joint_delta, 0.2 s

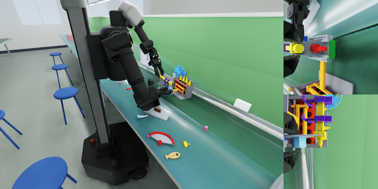R joints 156 -144 -90 -91 -22 -33 -68, 418 -71 113, 99 14 0, 14 -99 1, 32. L joints 55 132 19 -114 -107 7 17, 395 103 171, 10 -69 -72, 99 15 0, 24. Camera -78 -940 647, 23 83 -51, 96 -27 0

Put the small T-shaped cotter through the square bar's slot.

R506507504487511501489508 L478487489491497495512508
